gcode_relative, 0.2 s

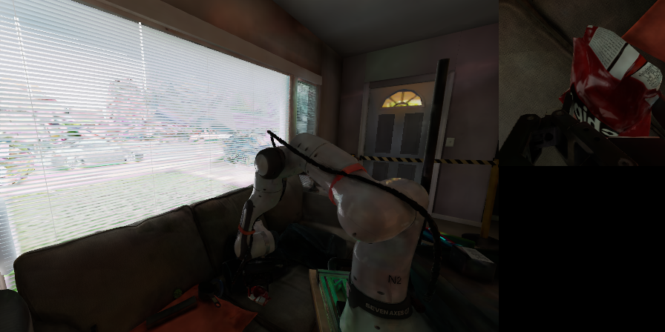R 318 -378 140, -10 12 -99, 98 21 -7, 78. Camera 231 461 894, 15 -97 -17, -99 -15 -1

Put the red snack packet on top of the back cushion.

G91 G1 X0.4 Y0.3 Z-0.8 A-0.2 B0.1 C0.0 S78.1
